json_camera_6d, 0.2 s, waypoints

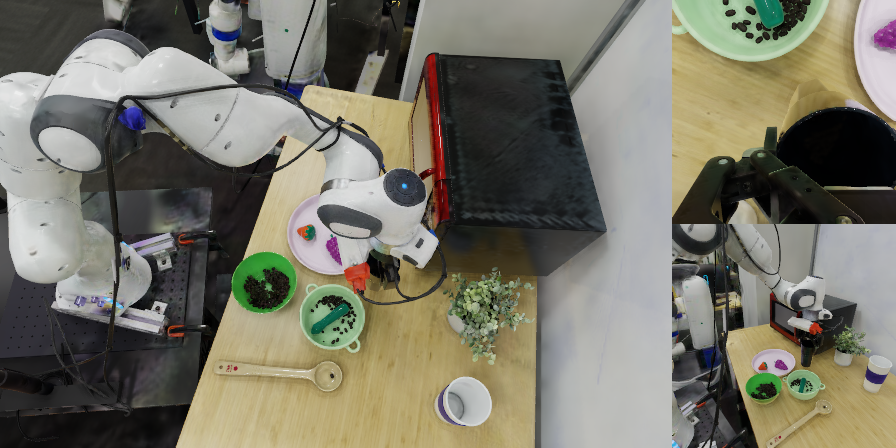R 99 98 977, -3 46 89, -19 -88 44, 76. Camera 1056, 1 -46 -89
{"arm": {"position": [0.099, 0.098, 0.977], "rotation": [-0.981, 0.158, -0.113, -0.192, -0.875, 0.444], "gripper": 0.076}}

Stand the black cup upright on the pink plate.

{"arm": {"position": [0.072, 0.053, 0.982], "rotation": [-0.982, 0.164, -0.093, -0.189, -0.872, 0.452], "gripper": 0.036}}
